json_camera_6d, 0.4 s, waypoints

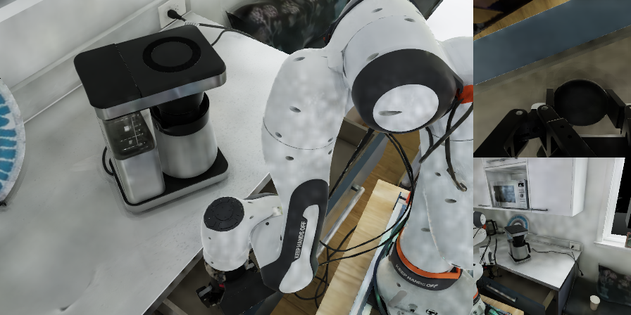R -19 319 1022, 0 65 76, -85 40 -34, 54. Camera 1057, 0 -65 -76
{"arm": {"position": [-0.019, 0.319, 1.022], "rotation": [0.524, 0.643, -0.559, -0.852, 0.399, -0.340], "gripper": 0.054}}

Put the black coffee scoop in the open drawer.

{"arm": {"position": [-0.026, 0.331, 1.038], "rotation": [0.515, 0.652, -0.557, -0.857, 0.391, -0.335], "gripper": 0.014}}
